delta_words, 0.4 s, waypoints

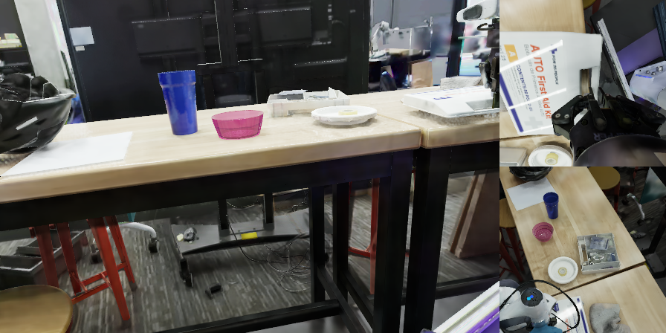R 503 138 680, 4 100 -1, 2 -1 -100, 18. Camera 173, -3 32 95, 100 8 0

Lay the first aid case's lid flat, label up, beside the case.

R left 6 down 22 near 3 tipaway 1 ccw 2 tipleft 2 close 18
